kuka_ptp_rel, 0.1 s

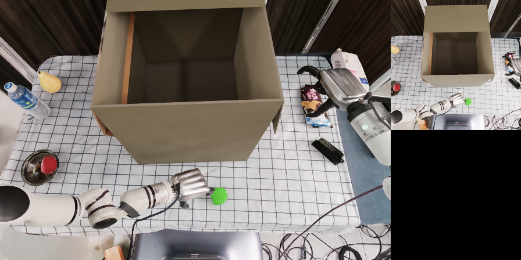R joints 49 -51 7 -78 -76 44 24, 553 -327 308, 23 57 -79, 90 19 40, 105, tips -18 63 141, -24 158 141, -27 81 82, -41 81 70, -57 80 61. L joints -75 -89 2 -87 74 32 10, 312 -27 89, -25 -13 -96, 46 -89 0, 62, tips -16 81 130, -6 132 149, 9 80 89, 27 80 84, 43 78 76. Camera 207 -32 882, 40 1 -92, -2 -100 -2

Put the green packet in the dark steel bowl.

R: GRIP(106.0)
L: PTP_REL {A1 -2.13, A2 -2.13, A3 -0.31, A4 5.48, A5 5.95, A6 -0.86, A7 -8.97}
L: GRIP(81.0)
L: SET_thumb({thumb_x -0.1, thumb_y -2.1, thumb_z 1.6})
L: SET_index({index_x -0.5, index_y 2.6, index_z -0.1})
